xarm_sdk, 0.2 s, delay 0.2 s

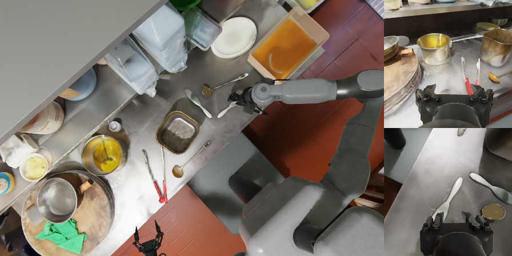R 439 -240 60, 20 13 -97, 84 48 24, 47. L 291 454 170, 75 -31 -58, -38 -93 0, 89. Camera 410 66 1319, 5 -5 -100, -67 -74 0
right.set_servo_cartesian([438.9, -239.8, 59.9, 166.0, -0.8, 120.1])
right.set_gripper_position(444)
left.set_servo_cartesian([290.9, 454.1, 169.7, 179.7, -54.5, -21.9])
left.set_gripper_position(850)

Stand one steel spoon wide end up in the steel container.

right.set_servo_cartesian([436.4, -278.7, 55.5, 170.6, -12.2, 106.6])
right.set_gripper_position(506)
